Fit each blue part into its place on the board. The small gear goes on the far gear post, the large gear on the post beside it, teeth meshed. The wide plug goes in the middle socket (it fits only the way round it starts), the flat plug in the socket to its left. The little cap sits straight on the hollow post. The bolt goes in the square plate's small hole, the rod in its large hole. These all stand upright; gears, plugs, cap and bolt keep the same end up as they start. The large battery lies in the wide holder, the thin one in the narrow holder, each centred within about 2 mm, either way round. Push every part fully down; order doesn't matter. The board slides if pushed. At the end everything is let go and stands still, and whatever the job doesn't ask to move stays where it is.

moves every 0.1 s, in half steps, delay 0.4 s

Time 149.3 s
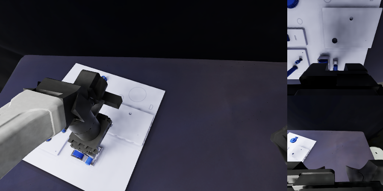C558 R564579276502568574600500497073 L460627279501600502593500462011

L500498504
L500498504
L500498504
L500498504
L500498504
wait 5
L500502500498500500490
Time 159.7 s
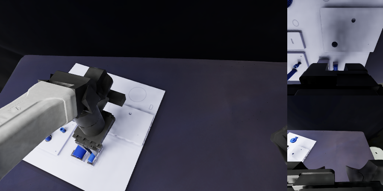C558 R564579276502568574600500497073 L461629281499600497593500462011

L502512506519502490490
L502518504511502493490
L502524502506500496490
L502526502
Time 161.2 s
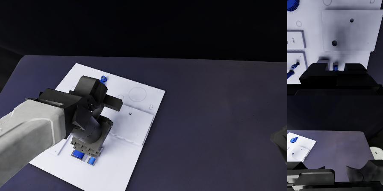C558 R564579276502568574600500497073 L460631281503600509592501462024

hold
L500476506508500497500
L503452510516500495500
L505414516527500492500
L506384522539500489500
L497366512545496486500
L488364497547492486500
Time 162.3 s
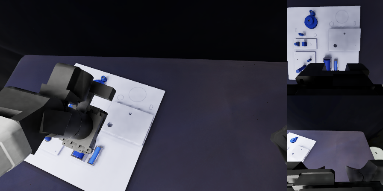C558 R564579276502568574600500497073 L461610283510594533593503462017

L461460461527474488540
L472496478511480493540
L484518497500486498540
L488524499494488498521
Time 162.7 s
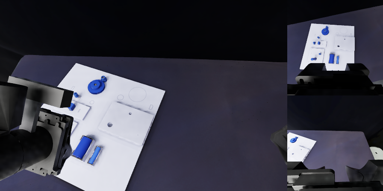C558 R564579276502568574600500497073 L453594272513581556597502474017

L490512501496490500509
L490504505498492500500
L492504505500494500500
L492504505
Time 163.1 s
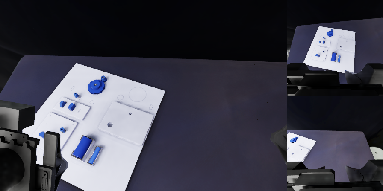C558 R564579276502568574600500497073 L450593268512578561598500481072

L494504504
L494504504
L496502504
L496504502
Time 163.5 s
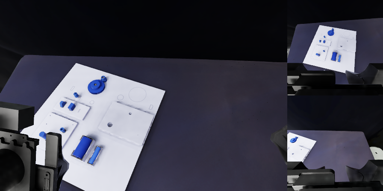C558 R564579276502568574600500497073 L450593269511578561598500482072

L498504502
L498504500
hold
hold
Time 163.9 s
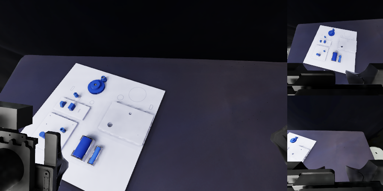C558 R564579276502568574600500497073 L450593269511578562599499484072

hold
hold
hold
hold
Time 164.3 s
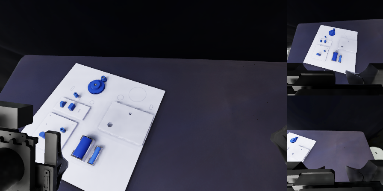C558 R564579276502568574600500497073 L449594269510578561599500485072

hold
hold
hold
hold
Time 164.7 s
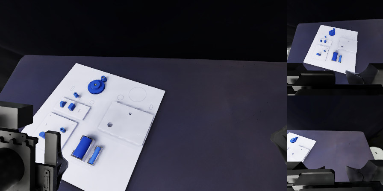C558 R564579276502568574600500497073 L449594269510578561599500485072

hold
hold
hold
hold
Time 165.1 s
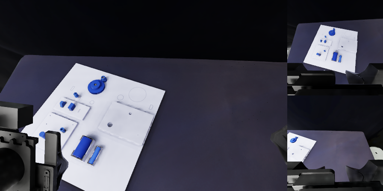C558 R564579276502568574600500497073 L449594269510578561599500485072

done
